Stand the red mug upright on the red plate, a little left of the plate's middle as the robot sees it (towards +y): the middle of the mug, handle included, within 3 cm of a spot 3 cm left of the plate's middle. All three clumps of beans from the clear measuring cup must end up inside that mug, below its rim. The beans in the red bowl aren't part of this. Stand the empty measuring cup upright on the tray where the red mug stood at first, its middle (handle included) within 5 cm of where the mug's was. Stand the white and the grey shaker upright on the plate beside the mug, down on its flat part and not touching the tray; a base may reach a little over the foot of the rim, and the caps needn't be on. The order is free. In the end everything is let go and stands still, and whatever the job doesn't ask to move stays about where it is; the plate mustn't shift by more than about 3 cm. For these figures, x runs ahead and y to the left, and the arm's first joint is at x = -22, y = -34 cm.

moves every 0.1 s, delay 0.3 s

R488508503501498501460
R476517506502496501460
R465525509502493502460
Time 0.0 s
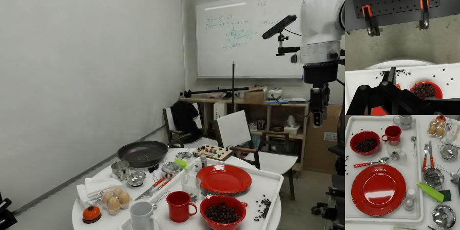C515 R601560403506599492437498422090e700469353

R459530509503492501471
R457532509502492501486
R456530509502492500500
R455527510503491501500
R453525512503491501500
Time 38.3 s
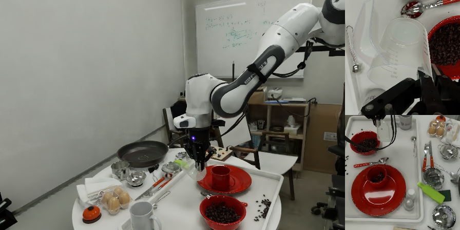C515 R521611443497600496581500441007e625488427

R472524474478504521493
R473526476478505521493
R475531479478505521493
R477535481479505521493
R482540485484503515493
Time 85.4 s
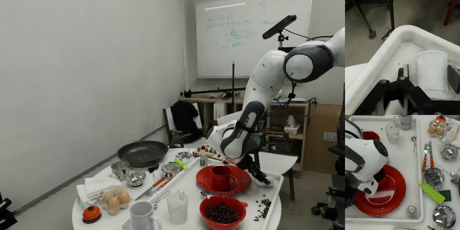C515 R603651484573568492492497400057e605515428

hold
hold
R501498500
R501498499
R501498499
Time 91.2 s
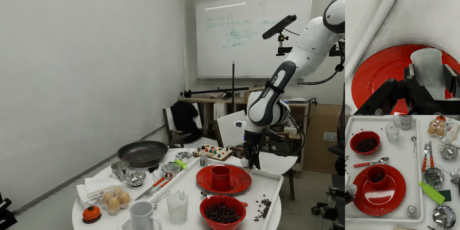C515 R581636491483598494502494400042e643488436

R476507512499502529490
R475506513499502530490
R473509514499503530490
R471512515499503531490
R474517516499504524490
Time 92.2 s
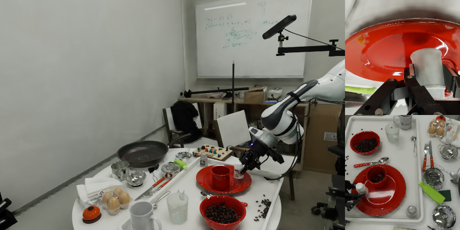C515 R570642491432572489509493401042e682519452

R493506513502502502490
R494508513502502502490
R495510512
R496512512
R497511511
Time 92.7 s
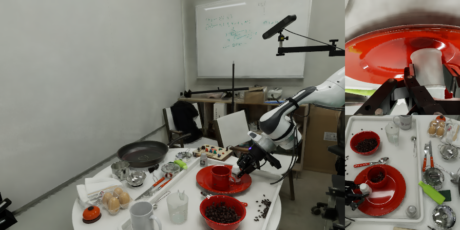C515 R567645491429570490508493401042e683525453

R497510511
R498508511
R498507512
R499506512
R499506511
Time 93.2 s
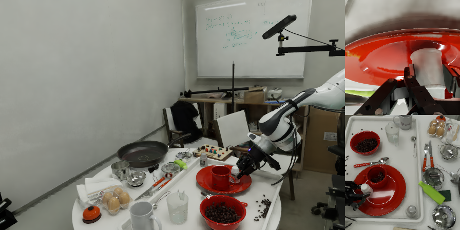C515 R566647491429569490508493401042e682527454

R498506509
R498505506
R498503503
hold
hold
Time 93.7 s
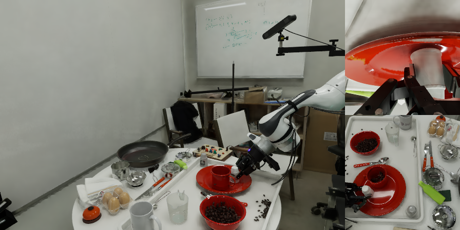C515 R566648493428569492507495400042e682529454

R501498499
R501498499
R501498499
R501498499
R501498499
R501498499
R501498499
R501498499
R501498499
R501498499
R501498499
R501498499
R501498499
R501498499
R501499498
R501499498
R501500497
R501500498
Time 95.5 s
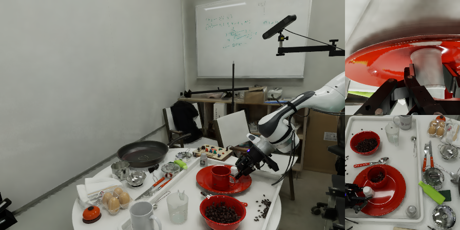C515 R566649494428569492506495400042e682530454

R501500498
hold
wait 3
R501500500499500500514
R501500500499500500512
R501500500499500500512
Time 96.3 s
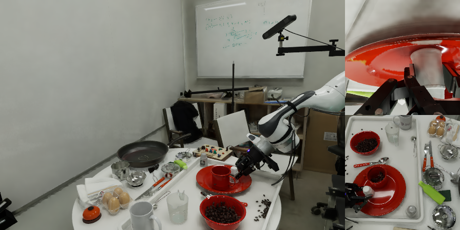C515 R566649494428569492506495400042e682530454

R501500500499500500508
hold
hold
hold
hold
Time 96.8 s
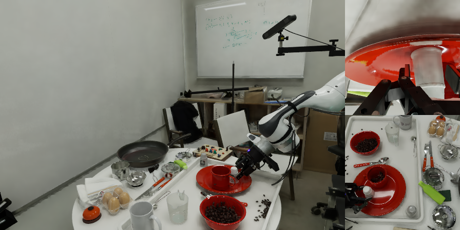C515 R566649494428569492506495400054e682530454

hold
hold
hold
hold
hold
hold
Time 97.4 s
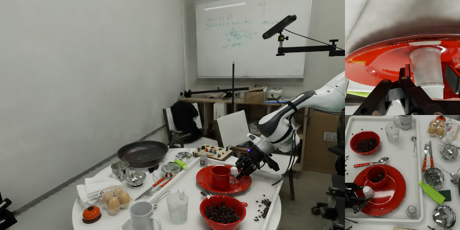C515 R566648494428569491506494400054e683529454

hold
R508479502
R518457503
R513451512499507496500
R506452518498513493500
R492469522497517489511
R478484526497521487511
R470495530497522485511
R466501535498523485500
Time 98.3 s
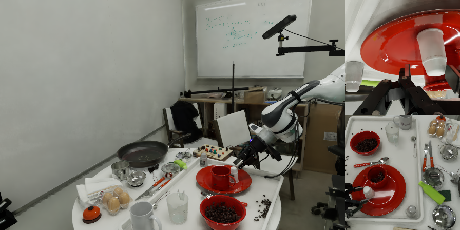C515 R570638498429570494501493400054e685521452

R466500542499524485500
R467498546500524486500
R468498547500524487500
R468499545499524487500
R467501542498523488500
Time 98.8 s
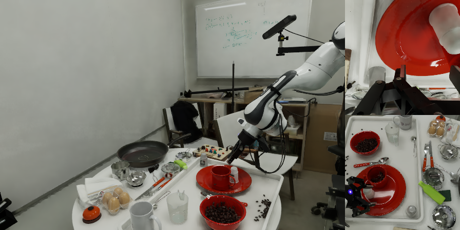C515 R561635507444582507470487405065e658506449

R466502541498523488500
R466504539498521489500
R469507535499518490500
R471511531499514492500
R478516524500508495500
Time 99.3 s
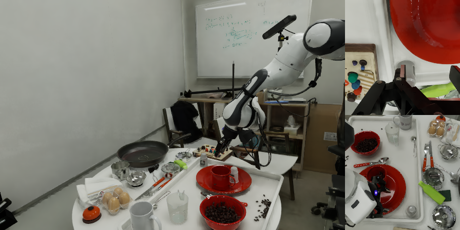C515 R552632521464592518440492421065e627502439

R481518522501506496500
R483518520501505496500
R484516518501504496500
R481513515501503496500
R480512513501502496500
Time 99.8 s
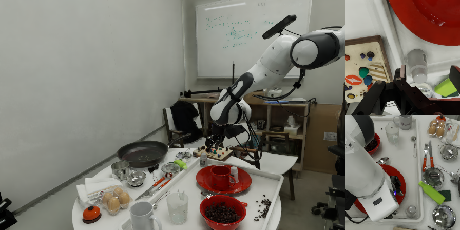C515 R546631528476595520425495434065e614508433

R481512512501502496500
R482513513502502495500
R484513512502501496500
R485514509503499496500
R487514506503497497500
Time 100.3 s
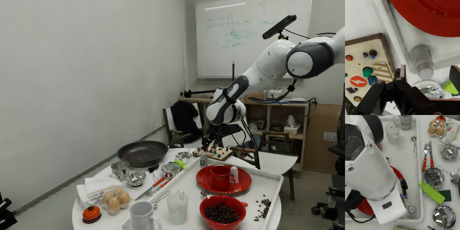C515 R544631532481596520420496440065e610513433

R489513504503496497500
R490512503503496497500
R490511503503496497500
R490510503503497498500
R492507503502498499500
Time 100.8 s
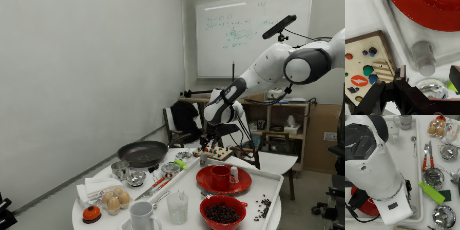C515 R542632534483596520418497443065e609517433

R495503503
R498499504
R501496503
R502496501
R502497499
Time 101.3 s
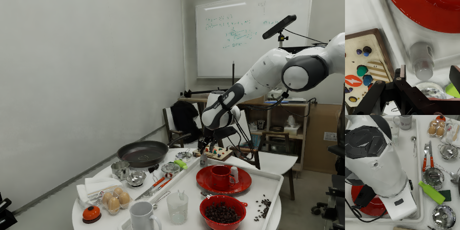C515 R540635534484596522420500440065e607521432

R502499498
R501499498
R501499498
R501499497
R501499497
R500498497
R500498497
R500499497
R501499497
R501500498
R502500498
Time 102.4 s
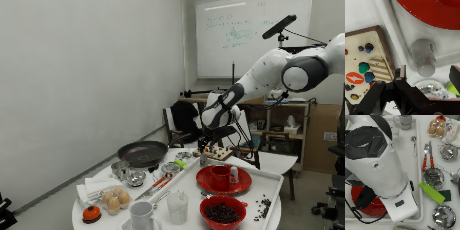C515 R540634535484596522420500440065e607521433

R502500499
hold
hold
hold
hold
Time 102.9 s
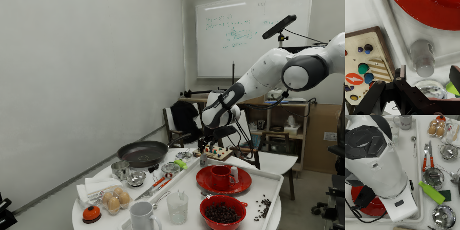C515 R540634535484596521420500440065e608521433

hold
R497511503
R495520505
R494527507
R494525508
R492524511
R490521513
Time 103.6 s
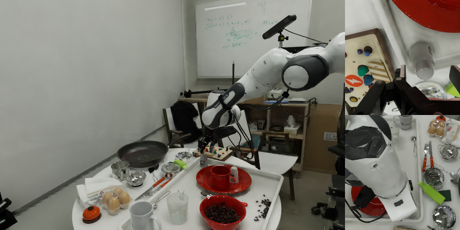C515 R540635534484596521420500440065e608521433

R489519514
R489517513
R490517512
R490516511
R490516510
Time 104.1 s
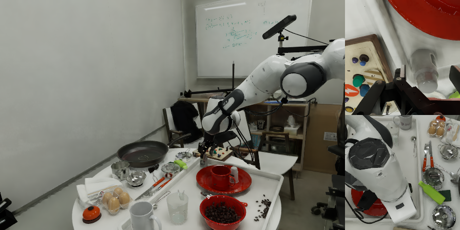C515 R540642535485597520420500440065e607527434

R490515510
R491512509
R492510508
R493508507
R493506506
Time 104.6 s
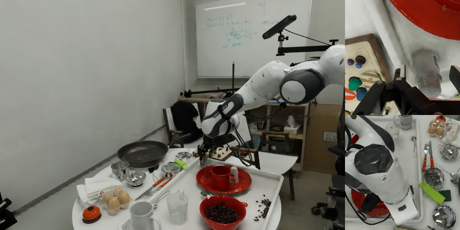C515 R539646536484597521420500440065e608532435

R493506505
R493504506
R492500507
R492495507
R493492506
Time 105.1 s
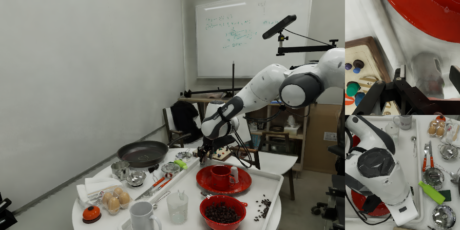C515 R539649536485597520420500440065e608534435

R496492504
R499495501
R502498500
R503500499
R503501498
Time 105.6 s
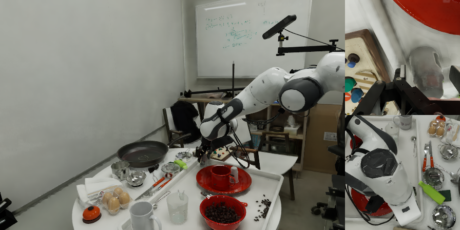C515 R537648538483596522420500440065e608538436

R503501498
R502501498
R502501498
R502500498
R502500498
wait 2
R499498499
R499498499
R499498499
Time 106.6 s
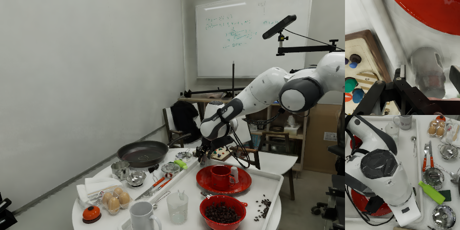C515 R537648538484596521420500440065e608538436

R499498499
R500498500
hold
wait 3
R499500500500500500460
R499500500500500500460
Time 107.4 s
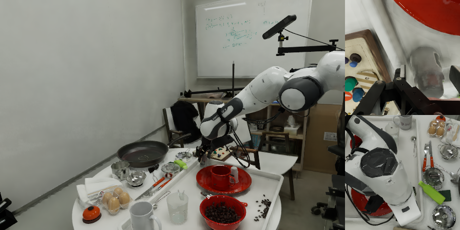C515 R537648538484596521420500440065e608537435

R499500501500500500460
R499500501500500500460
R499500501500500500460
R499500501500500500460
R499500501500500500460
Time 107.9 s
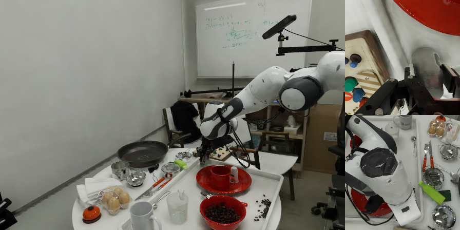C515 R537648538484596521420500440041e608537435

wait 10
R501502500
R501478499
R501454500
R506447488500508500490
R514448473499515500490
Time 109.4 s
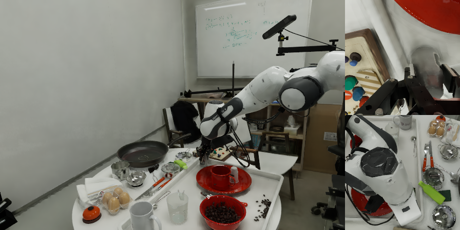C515 R537647538484596522420500440041e608536435

R522466457498522499490
R527482447498525499490
R529495445498526500490
R531502445499527500490
R532505448499527501490
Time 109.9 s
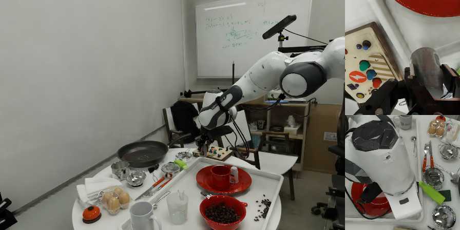C515 R537633536487596525412501453041e605523431

R531506450500528502490
R529510452500527503490
R526512455500524503490
R522511462500519503490
R517513471500512503490
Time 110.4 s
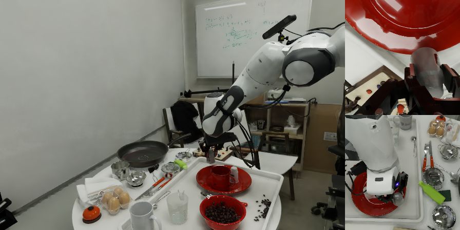C515 R545635520499596527401503485041e599512419

R513513479500507503490
R511513485500504503490
R509512489500503503490
R506513490500503504490
R504513490500502504490
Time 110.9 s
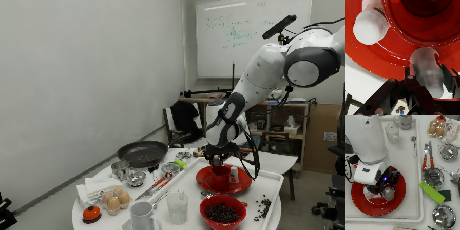C515 R549641510504596527400503503041e595511412

R504511491500502504490
R504510492500502503490
R504510494500502503490
R503511494500501503490
R502509495500501504490
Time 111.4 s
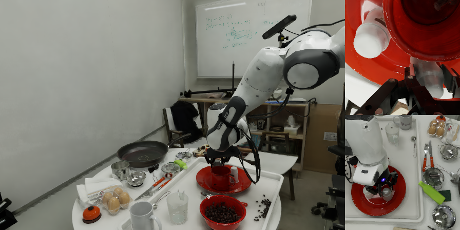C515 R550645508504596527400503504041e594512412

R502507496500501504490
R502505496500501504490
R502503497500501504490
R501503497500501504490
R502503497500501504490
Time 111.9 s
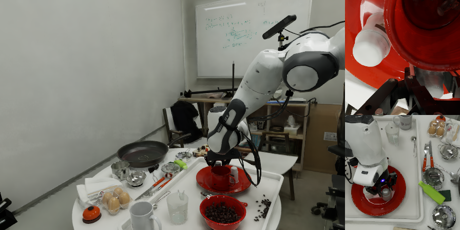C515 R551647507505596527400504505041e594514412

R503503496
R504502496
R504502496
R504502496
R504502496
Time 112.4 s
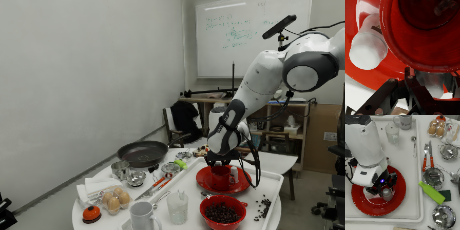C515 R550647508502596528400500506041e594514412

R504502496
R504502496498500499514
R504502496498500499512
R504502496498500499512
R504501496498500499508
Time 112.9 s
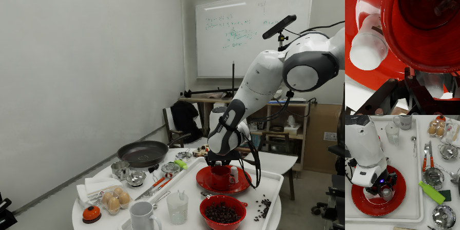C515 R550647508501596528400500506041e594514412

R501498498
R498496500
R497496500
R497496500
R497496500
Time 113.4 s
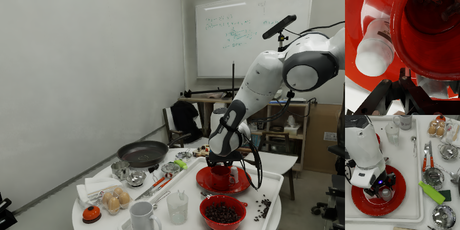C515 R552649507502596527400500506053e594514412

R498496500
R498498500
hold
hold
hold
hold
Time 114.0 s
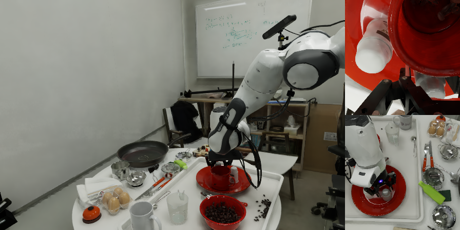C515 R551648506502596526400500506053e594513412

hold
hold
R501501502
R501501502
R501501502
R501501502
R500501501
R500501501
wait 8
R500482499
R500464498
R501447494
R503435487
R511435472
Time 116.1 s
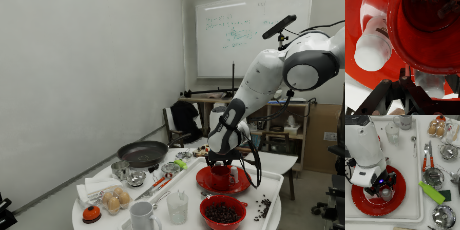C515 R551647507502596527400501506053e594512411

R520439459
R528447448
R532453442
R527468452
R521480465
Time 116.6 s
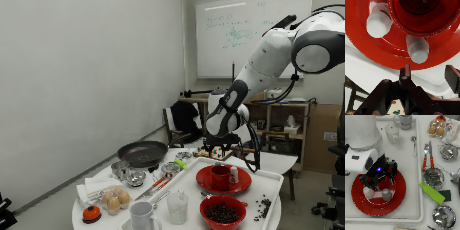C515 R550627506501596529400500506053e597500405

R515491478
R512496488
R510498493
R508497494
R506496494
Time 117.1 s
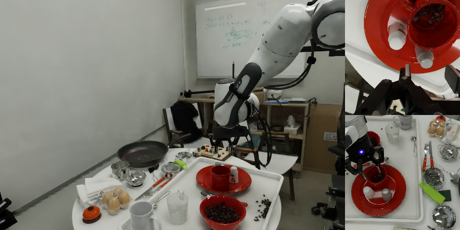C515 R555617494502596527400500506053e602488396

R503495495
R500496496
R499498497
R498500498
R498502500
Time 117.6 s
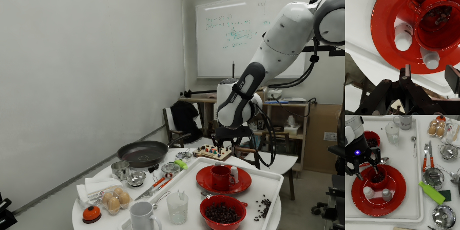C515 R557617493503596527400502506053e603486396

R499503502
R500502503
R500502503
R500502503
R500502503
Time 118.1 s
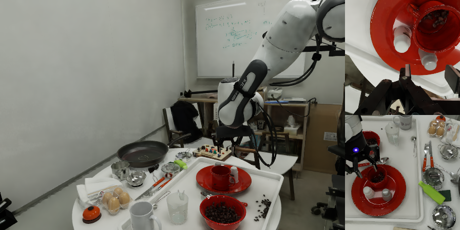C515 R557616492502596526400500506053e604485396

R499502503
R499502502
R499501502
R499501502
R499501502
R499501502
R499501502
R498501502
R498500502
R498500502
hold
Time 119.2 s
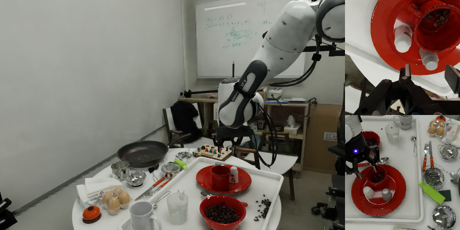C515 R557616492502596527400501506053e604485396

hold
hold
hold
hold
hold
